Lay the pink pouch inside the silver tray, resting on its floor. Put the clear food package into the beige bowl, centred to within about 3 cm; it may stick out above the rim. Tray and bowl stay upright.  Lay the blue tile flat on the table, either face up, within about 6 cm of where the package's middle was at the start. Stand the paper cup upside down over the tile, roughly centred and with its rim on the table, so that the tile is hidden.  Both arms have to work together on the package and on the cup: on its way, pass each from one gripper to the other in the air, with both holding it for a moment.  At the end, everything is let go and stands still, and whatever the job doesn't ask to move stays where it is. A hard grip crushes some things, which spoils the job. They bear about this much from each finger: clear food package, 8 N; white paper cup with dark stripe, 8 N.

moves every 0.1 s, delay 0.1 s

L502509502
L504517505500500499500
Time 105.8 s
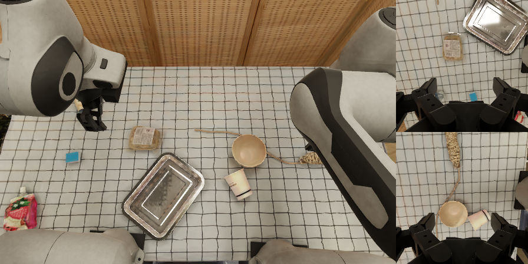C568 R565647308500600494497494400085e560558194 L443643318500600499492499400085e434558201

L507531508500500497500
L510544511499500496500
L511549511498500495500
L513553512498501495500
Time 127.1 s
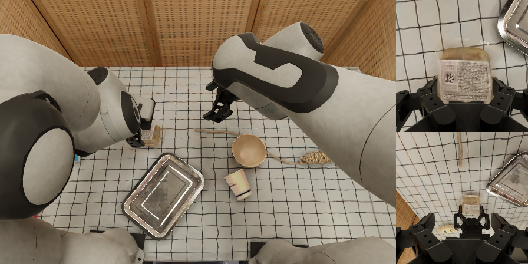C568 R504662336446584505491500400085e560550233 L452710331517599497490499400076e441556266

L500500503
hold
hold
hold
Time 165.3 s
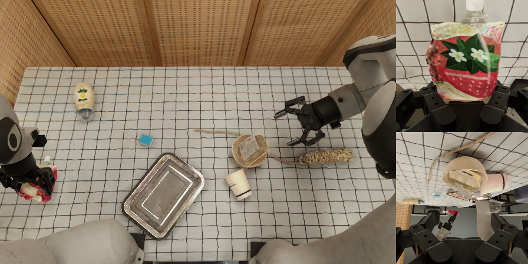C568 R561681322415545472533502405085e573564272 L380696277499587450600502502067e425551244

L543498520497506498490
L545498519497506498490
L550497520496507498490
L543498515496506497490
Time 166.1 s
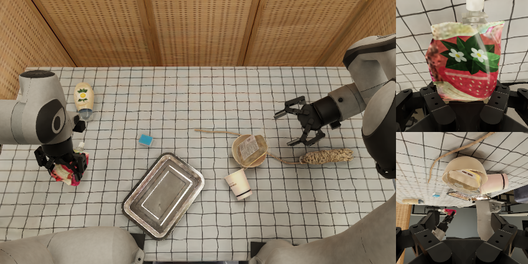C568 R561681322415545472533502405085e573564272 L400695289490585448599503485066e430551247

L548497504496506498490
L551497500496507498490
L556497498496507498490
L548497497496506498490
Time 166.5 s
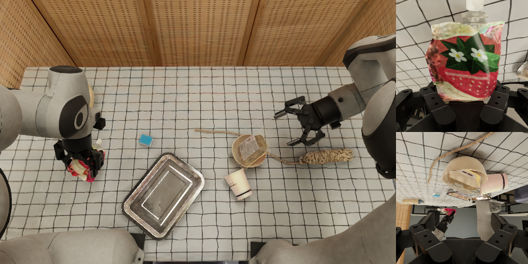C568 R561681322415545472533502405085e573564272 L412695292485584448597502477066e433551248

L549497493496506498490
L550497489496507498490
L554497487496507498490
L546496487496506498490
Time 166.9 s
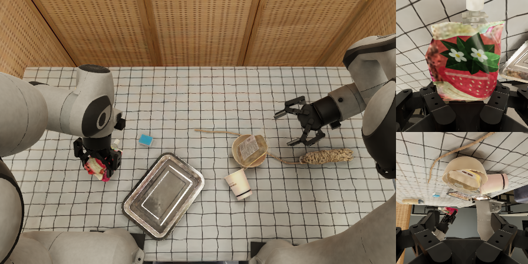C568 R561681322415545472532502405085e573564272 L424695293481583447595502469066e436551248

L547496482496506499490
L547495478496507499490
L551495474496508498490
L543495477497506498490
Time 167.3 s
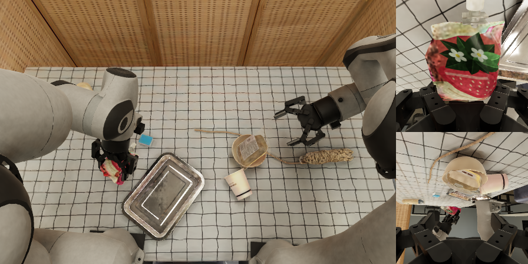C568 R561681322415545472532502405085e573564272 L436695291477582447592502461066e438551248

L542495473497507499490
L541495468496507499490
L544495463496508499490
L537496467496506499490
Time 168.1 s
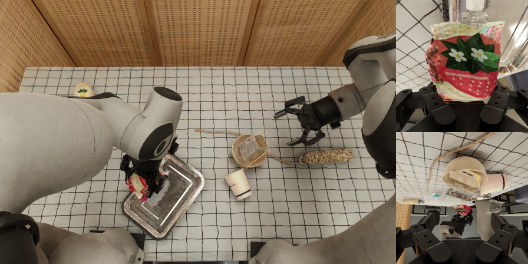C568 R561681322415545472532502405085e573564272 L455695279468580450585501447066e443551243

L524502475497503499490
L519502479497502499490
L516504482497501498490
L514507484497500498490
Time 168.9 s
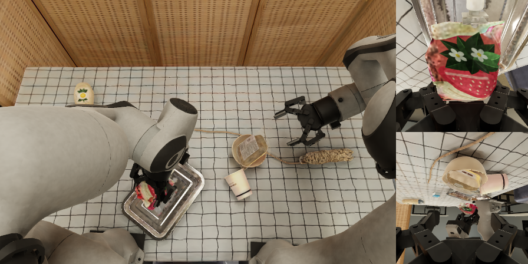C568 R561681322415545472532502405085e573564272 L461696274465580451582501443066e444551242

L515513485497499499490
L514511486496499499490
L513510487496499499490
L512508488496499499490
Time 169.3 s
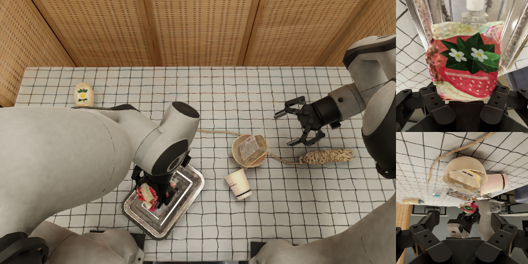C568 R561681322415545472532502405085e573564272 L461697273464580452581501442065e445551243

L512508489496498499490
L512508489496498498490
L511507491497499499490
L507505494
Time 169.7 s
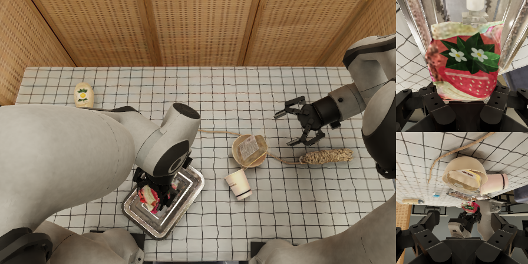C568 R561681322415545472532502405085e573564272 L463698272466579450582500443065e445551244

L504502498
L503500501
L502498503
L501498502
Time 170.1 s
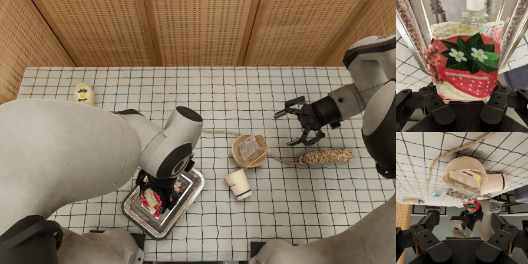C568 R561681322415545472532502405085e573564272 L464700270466579448582498443065e447551246

L499498501
L498498500
L498498500
L498498500
L498498500
L498498500
L498498500
L497505499
L497511499
L497518499
L497526499
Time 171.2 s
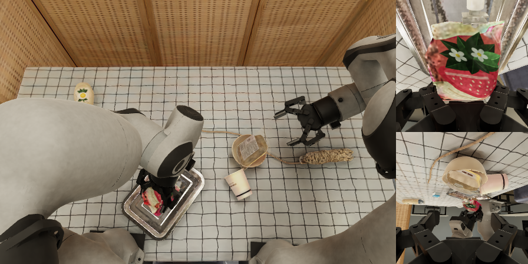C568 R561681322415545472532502405085e573564272 L465700271466579449582498443065e447552247

L497529500
L496529500
L495525501
L495521503
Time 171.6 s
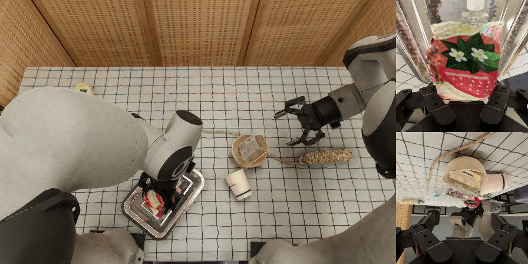C568 R561681322415545472532502405085e573564272 L465705269467579448583498444065e449553252

L495515505
L496511506
L496508507
L496507507
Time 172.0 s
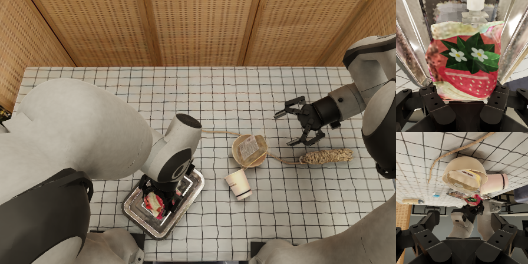C568 R561681322415545472532502405085e573564272 L465708269467578447583498445065e450554256

L496507507501502500520
L496507507501502500520
L496506505500502500520
L498505503500501501513
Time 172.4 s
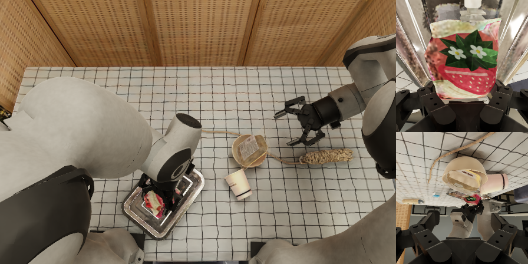C568 R561681322415545472532502405085e573564272 L465709270467579448583498444077e450554257

L499503501
L501502500
hold
hold
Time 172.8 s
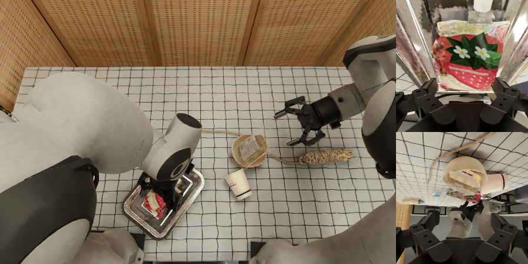C568 R561681322415545472532501405085e573564272 L464710270466579448582498443084e451555259

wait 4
L500489500
L500479500
L501465500
L503452500501499500500
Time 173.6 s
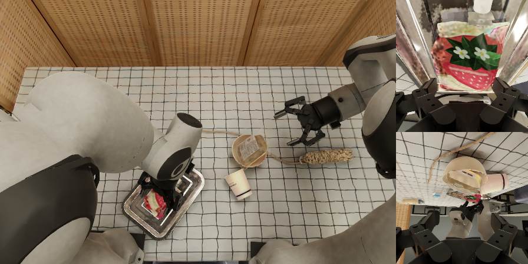C568 R561681322415545472532501405085e573564272 L464709271466578448582499443084e451555258

L516449503505494498485
L529451504509488497485
L540460504512483497487
L546468503514480498500
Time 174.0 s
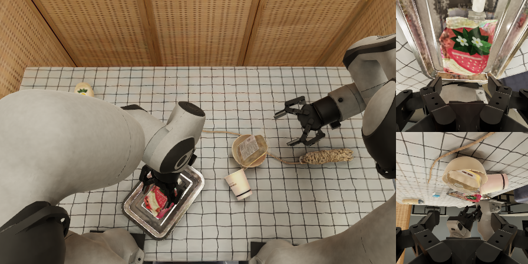C568 R561681322415545472532501405085e573564272 L468699274469581450586502449070e447552247

L549476502514479498500
L551482502514478497500
L537488500510484497500
L537491501510484497500
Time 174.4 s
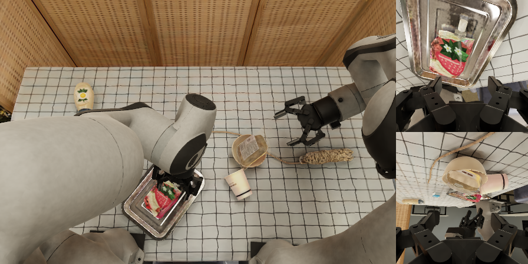C568 R561681322415545472532501405085e573564272 L481693277478588457594508468070e445551239

L540492503511482497500
L533493501509485496500
L538492502510484496500
L541492503511482496500
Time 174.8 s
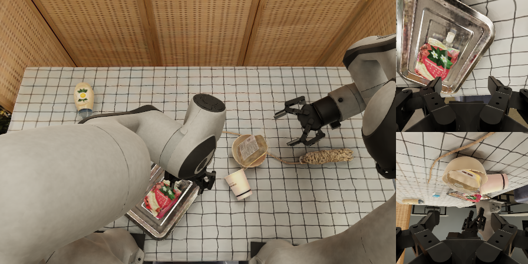C568 R561681322415545472532501405085e573564272 L490692280484592463598510482070e446551238

L533493501509486497500
L537493501509485497500
L541494502510483497500
L533495501508486497500
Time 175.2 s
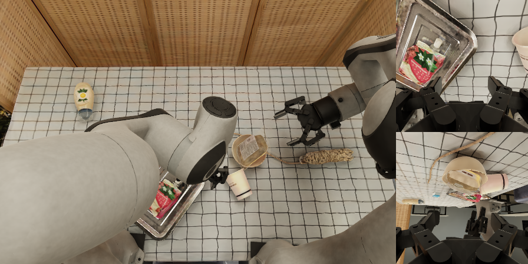C568 R561681322415545472532501405085e573564272 L501692283490596473599511500070e446551237

L538497501508484497500
L542499503509482497500
L534500502507486497500
L537503503508485497500
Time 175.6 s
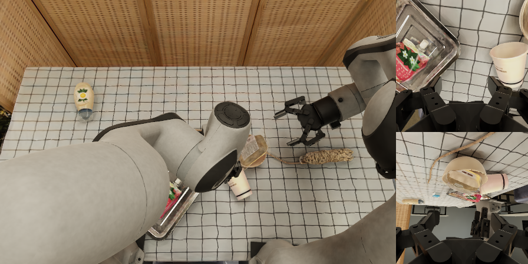C568 R561681322415545472532501405085e573564272 L511690285495598483598508518070e448551236

L537505505508485498500
L531505505507487499500
L530507504506489499500
L527508505505490499500
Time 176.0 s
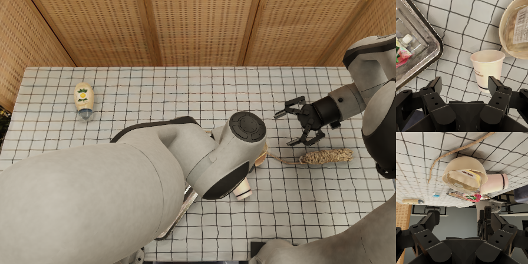C568 R561681322415545472532501405085e573564272 L520691287499600492595504532070e450551239

L524508506504490499500
L521507505503492499500
L516506504502494499500
L512507504501496500500
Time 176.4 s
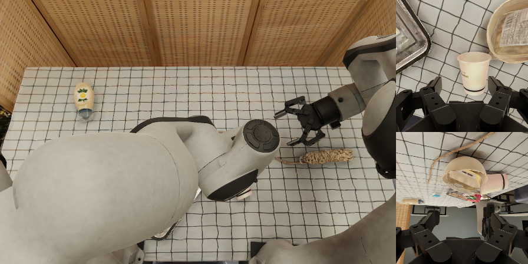C568 R561681322415545472532501405085e573564272 L527692288500600498591501541070e453552244

L509507503
L508508503500498500500
L508509503
L508509503500498499500
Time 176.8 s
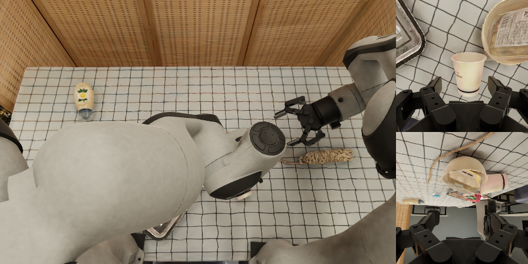C568 R561681322415545472532502405085e573564272 L530694289500600499590501543070e455553247

L506508503
L504506503
L502504503
L501502503
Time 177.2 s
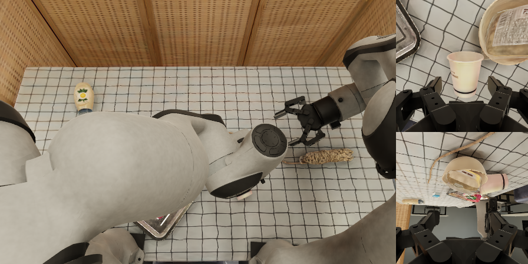C568 R561681322415545472533501405085e573564272 L531695289500600500590500545070e456554250

L500501503
L500501503
L500501502
hold
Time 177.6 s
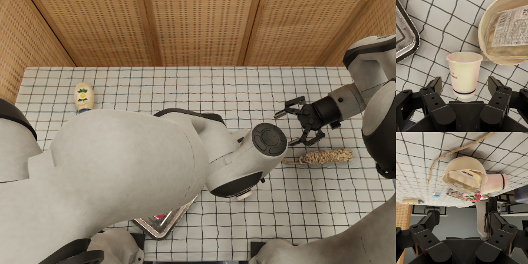C568 R561681322415545472533501405085e573564272 L532696290500600500589500545070e456554251

hold
hold
hold
hold
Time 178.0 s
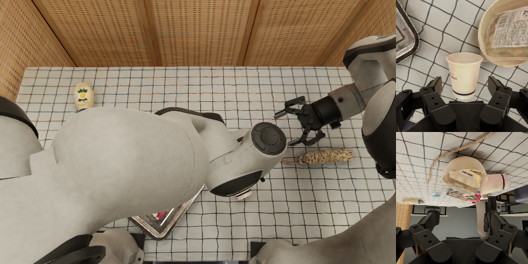C568 R561681322415545472533501405085e573564272 L532696290501600499589500545070e456554251

hold
L500508500
L500516500
L500528500
L499537499
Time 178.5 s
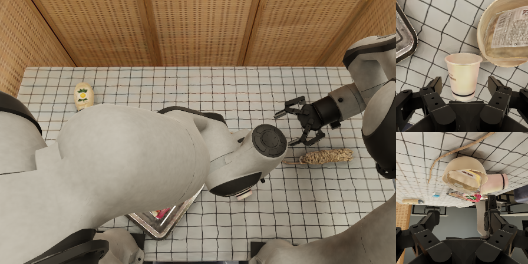C568 R561681322415545472533501405085e573564272 L532698290500600501589499545070e457555253

L497540499
L497540497499500500500
L497534496
L497527496
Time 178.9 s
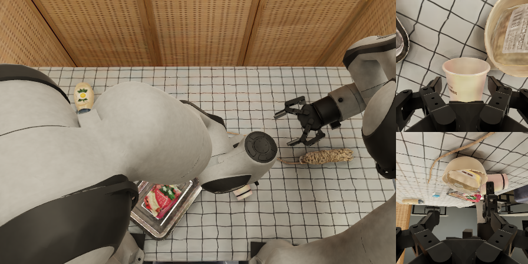C568 R561681322415545472533501405085e573564272 L531709290501600500589499545070e461559263

L498518497
L498512499
L499505500
hold
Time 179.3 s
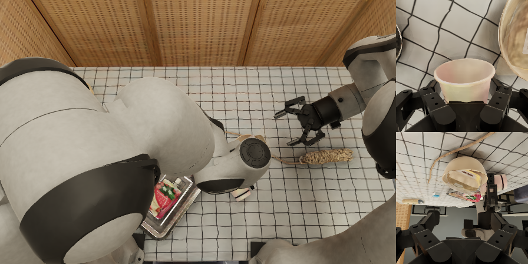C568 R561681322415545472533501405085e573564272 L529715289501600499589500545070e465562268

hold
L500498502
L500498502
L500498502
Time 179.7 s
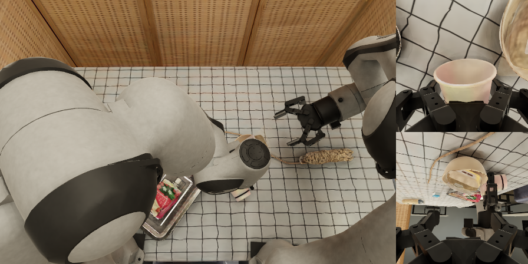C568 R561681322415545472533501405085e573564272 L529716289501600499589500545070e465562268

L500498501501501501488
L500498501500501501488
L499498501500500501489
L498498501
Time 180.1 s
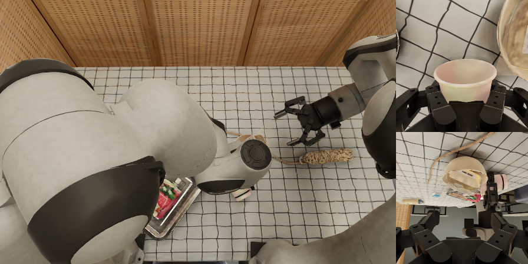C568 R561681322415545472533501405085e573564272 L530716289501600500590499544059e466563267

L497499501
L497499500
L497499500
L498498500
L498498500
L499498500
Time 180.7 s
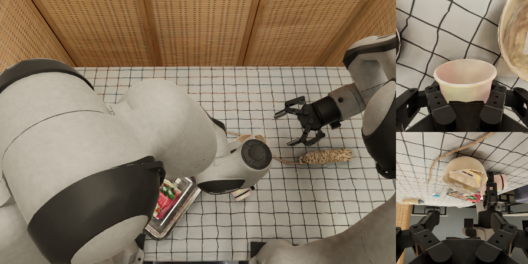C568 R561681322415545472533501405085e573564272 L530716289500600500590500544058e466562267

L499488500
L499477500
L498463504498498495500
L495453508496496491500
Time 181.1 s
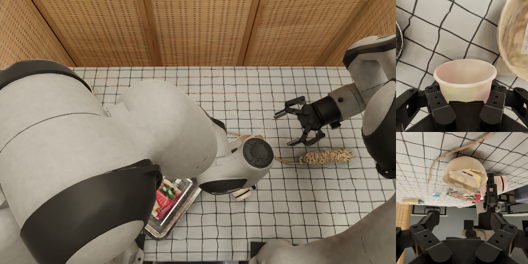C568 R561681322415545472533501405085e573564272 L530714289500600499589501546058e464561265

L489458510497497491500
L479461517496494489500
L475464521494492487500
L479475516495494489500
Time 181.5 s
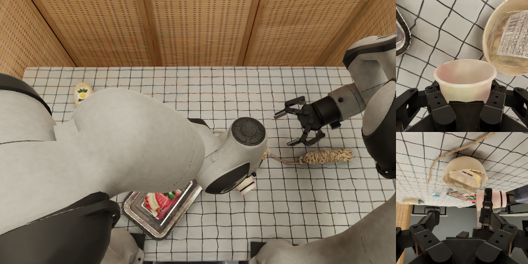C568 R561681322415545472533501405085e573564272 L531701292511599492585494552058e457556257

L477475522495492488500
L477474527493490486500
L481480521495493489500
L479480527494492488500
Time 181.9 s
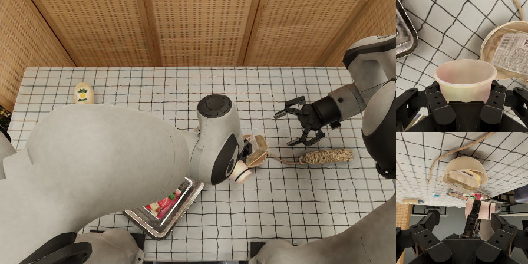C568 R561681322415545472533501405085e573564272 L526694298526595486578488561058e453553249

L479480530493491486500
L483484525494493488500
L481484530494492486500
L481483534493490485500
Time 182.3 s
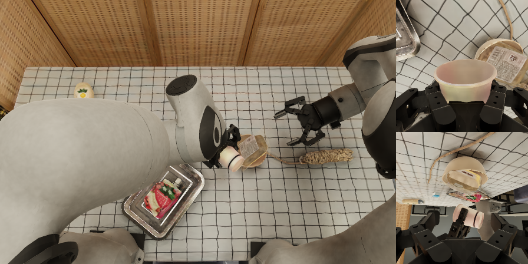C568 R561681322415545472533501405085e573564272 L521688305539590481571483569058e450552246

L486487527494492488500
R491496505500502502493 L482486531493491486500
R483492509500503504493 L482485534492489484500
R483492509500504504494 L486490527494492487500
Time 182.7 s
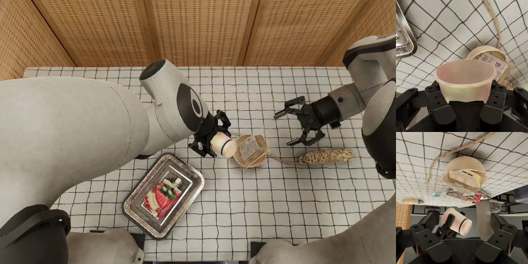C568 R560680322415545471533502406081e573563272 L516683312553582479561481577058e448552248

R474486515499506506500 L484492528494492488500
R467482520499509508500 L486495528494492488500
R460477524498510510500 L487495529493491487500
R468481518498508508500 L490500524495493490500
